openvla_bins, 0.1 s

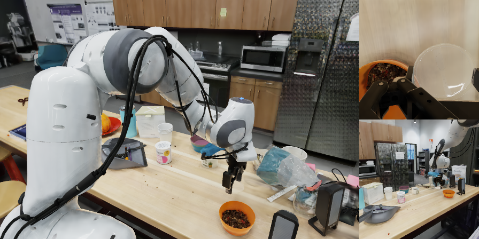R 199 247 859, 2 90 43, 61 -35 71, 78. Camera 679, -3 -90 -43

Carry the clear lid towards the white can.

120 127 133 129 134 131 109
